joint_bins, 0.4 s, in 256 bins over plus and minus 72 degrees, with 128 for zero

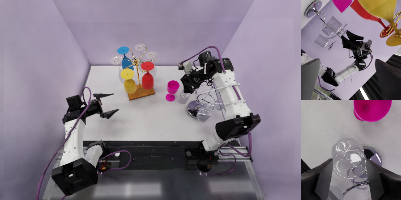R joints 9 95 107 -79 -22 -39, 327 -204 266, 30 44 -84, 81 -58 -2, 56. L joints 21 54 41 -37 64 -86, 239 220 248, 59 -73 -34, 69 24 69, 91. Camera -110 11 858, 51 0 -86, 0 -100 0

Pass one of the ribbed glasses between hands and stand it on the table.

143 128 124 141 133 177 126 128 128 128 128 128 128 255
